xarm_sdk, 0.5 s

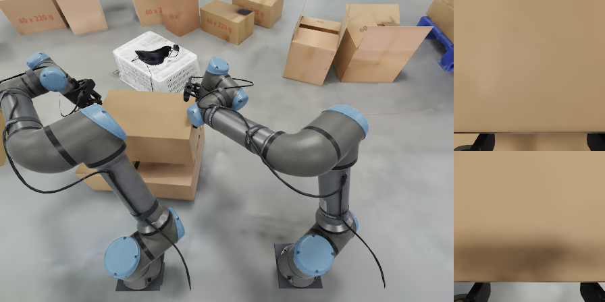R 577 105 408, 2 37 -93, 100 -7 0, 87. L 607 541 408, -3 -37 -93, -100 7 0, 88. Camera -153 -23 1222, 56 -1 -83, -1 -100 0
right.set_servo_cartesian([576.9, 105.4, 408.1, -179.8, -21.9, 85.9])
right.set_gripper_position(848)
left.set_servo_cartesian([607.0, 541.3, 408.0, 179.9, -21.8, -94.2])
left.set_gripper_position(850)

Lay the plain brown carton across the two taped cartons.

right.set_servo_cartesian([578.5, 141.0, 409.5, -180.1, -22.6, 85.5])
right.set_gripper_position(850)
left.set_servo_cartesian([612.4, 570.7, 409.1, 179.9, -21.8, -94.8])
left.set_gripper_position(847)
